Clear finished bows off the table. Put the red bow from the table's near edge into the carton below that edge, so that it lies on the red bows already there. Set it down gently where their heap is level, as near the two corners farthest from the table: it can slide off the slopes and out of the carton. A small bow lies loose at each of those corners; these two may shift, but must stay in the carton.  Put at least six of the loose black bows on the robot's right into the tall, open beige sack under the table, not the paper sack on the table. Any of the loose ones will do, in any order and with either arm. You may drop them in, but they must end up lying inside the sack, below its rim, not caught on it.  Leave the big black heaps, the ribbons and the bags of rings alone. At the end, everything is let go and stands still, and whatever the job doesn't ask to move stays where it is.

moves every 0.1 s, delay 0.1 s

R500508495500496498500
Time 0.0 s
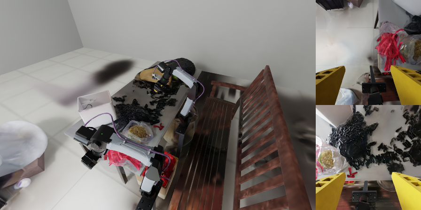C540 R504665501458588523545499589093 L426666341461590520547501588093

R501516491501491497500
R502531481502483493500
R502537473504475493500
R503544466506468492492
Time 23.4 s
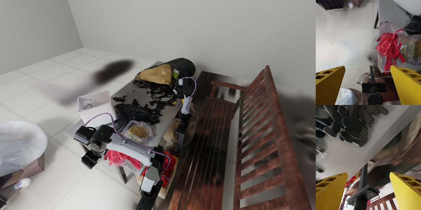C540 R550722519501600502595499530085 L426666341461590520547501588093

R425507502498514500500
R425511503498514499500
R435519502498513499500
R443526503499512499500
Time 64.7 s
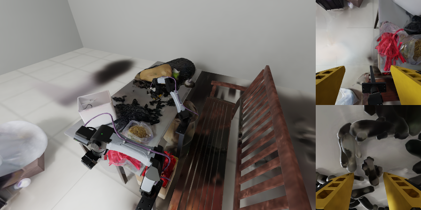C540 R501740565494599509569498572057 L425666341461590520547501588093

R500499500500500500506
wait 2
R500488500
R500476500
R501456500500500499500
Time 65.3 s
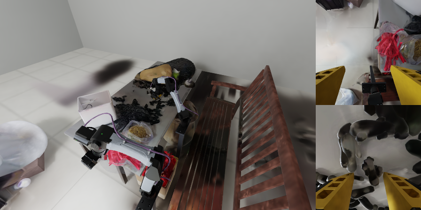C540 R501740566494599509569498572057 L425666341461590520547501588093

R503437500499500498500
R519440494497500498500
R536455485495500496500
R565479474491500494500
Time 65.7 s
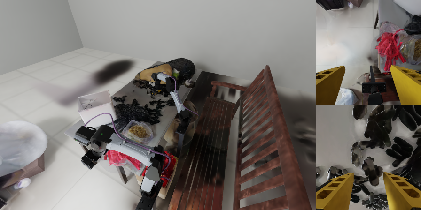C540 R503727567494599510569498572057 L425666341461590520547501588093

R585480476494500495500
R595474482498500498500
R593471490503498500500
R586475494505496501500
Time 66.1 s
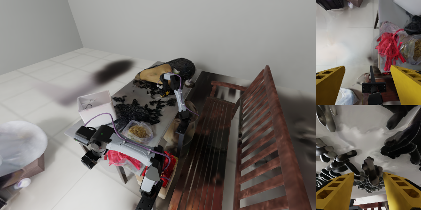C540 R530727559499600499573501568057 L425666341461590520547501588093

R583480493505494501500
R584484492504493500500
R585484491504493500500
R586483490504493499500
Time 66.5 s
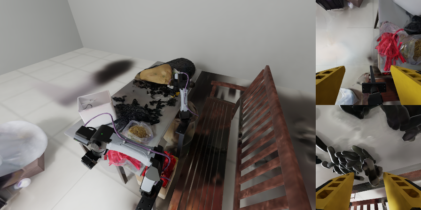C540 R558728556499600497574503567057 L425666341461590520547501588093

R586483489504492499500
R580483489504492498500
R575483488503492498500
R557484491503492497500
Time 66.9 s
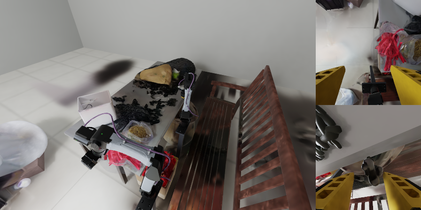C540 R585728553498600498574503567057 L425666341461590520547501588093

R543484494502492497500
R524484499502493497520
R513485500502494498520
R507489499500495498512
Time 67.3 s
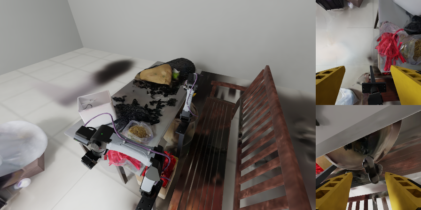C540 R595727552499600500572501570075 L425666341461590520547501588093

R505489498500496498500
R504489499500497498500
R505489498
R504490498
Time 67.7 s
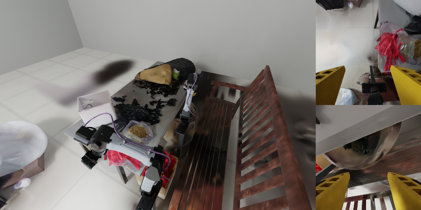C540 R595726553499600501570500572076 L425666341461590520547501588093

R503492497
R501493495
R501495495
R500496496
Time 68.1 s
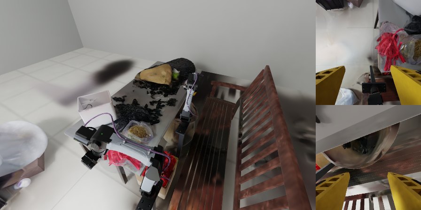C540 R596725552500600500569500573076 L425666341461590520547501588093

R501496498
R501496499
R501496500
R500496501
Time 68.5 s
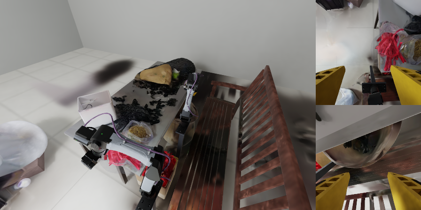C540 R596725551499600499569501572076 L425666341461590520547501588093

R500496501
R500497501
R500498501
hold
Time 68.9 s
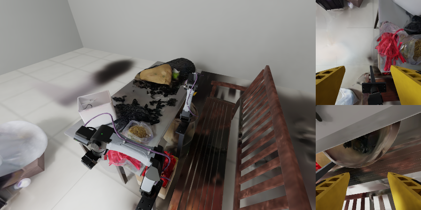C540 R596724552500600500569500572076 L425666341461590520547501588093

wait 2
R500492500500500500505
R500484500500500500505
R500470501500500500511
R499460499500500500509
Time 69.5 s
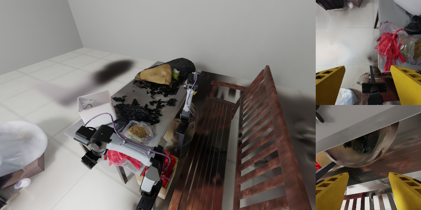C540 R596721553500600501569499572084 L425666341461590520547501588093

R499463497499500501508
R497470493
R497486491496500502500
R497496491496500501500
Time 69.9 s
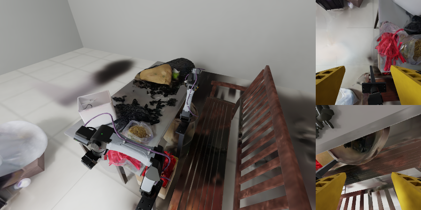C540 R597709554501600503569497572092 L425666341461590520547501588093

R498501493496500501500
R499502496
R499502498
hold
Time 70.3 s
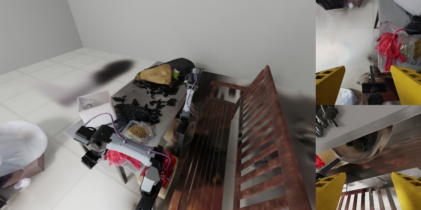C540 R596709552500600500569500572092 L425666341461590520547501588093

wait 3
R500502500
R500502500
R500502500
R500502501
R500503500
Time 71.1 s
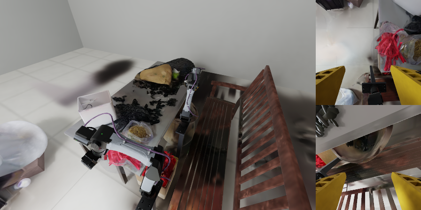C540 R596709552500600500569500572092 L425666341461590520547501588093

R500503500
R500503500
R500503500
R500503500
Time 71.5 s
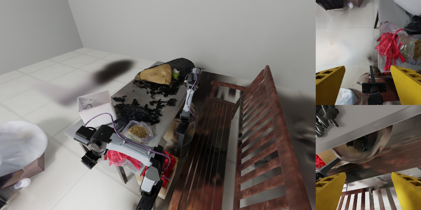C540 R596709552500600500569500572092 L425666341461590520547501588093

R500503500
R500503500
R500503500
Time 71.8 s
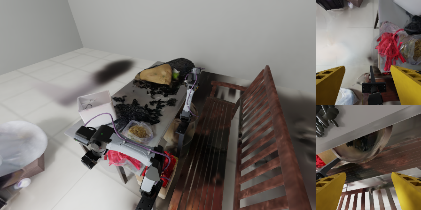C540 R596709552500600500569500572092 L425666341461590520547501588093

done
